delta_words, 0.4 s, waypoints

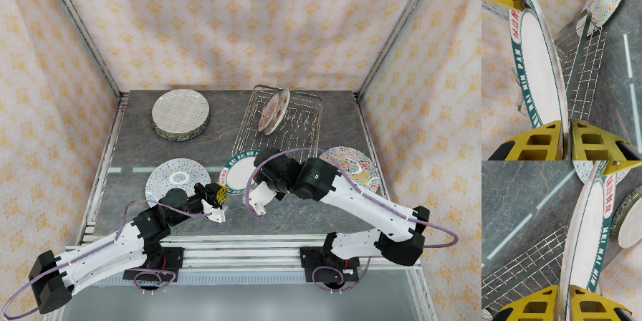R 71 715 335, -35 83 43, -71 -53 46, 4. L -39 772 323, 80 24 54, 12 83 -55, 4. Camera 971, 1 87 49, 100 -2 0

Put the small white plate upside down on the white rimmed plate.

R left 1 tipaway 0 close 4 L up 1 tipaway 0 open 26
